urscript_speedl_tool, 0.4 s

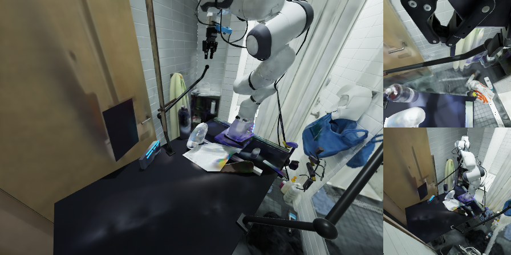R 121 54 984, -6 100 2, 69 3 73, 54. Camera 568, 0 55 84, 100 0 0

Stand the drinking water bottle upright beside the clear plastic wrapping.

speedl(in_tool([-0.025, -0.260, 0.105, 0.04, 0.06, -0.52]), a=5)
rq_move(89)
